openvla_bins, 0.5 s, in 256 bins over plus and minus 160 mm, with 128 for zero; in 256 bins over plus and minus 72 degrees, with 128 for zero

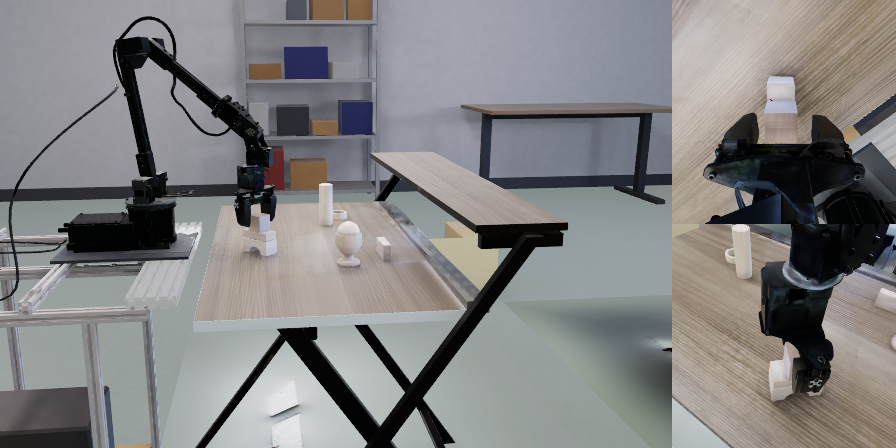R -153 -14 1287, -1 97 25, -61 19 -77, 55. Camera 362, 0 -97 -24

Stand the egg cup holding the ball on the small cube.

181 103 97 128 163 135 255
